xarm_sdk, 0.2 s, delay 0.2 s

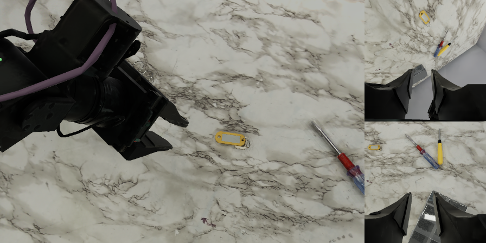R 290 -220 208, 79 19 -58, 22 -97 -1, 36. L 341 97 179, 41 -34 -85, 81 -29 51, 29. Camera 134 -4 755, 36 14 -92, 37 -93 0
right.set_servo_cartesian([289.5, -220.5, 208.1, -179.5, -54.5, 12.5])
right.set_gripper_position(367)
left.set_servo_cartesian([341.4, 96.6, 179.2, 149.2, 9.1, 65.2])
left.set_gripper_position(295)

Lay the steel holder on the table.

finish()
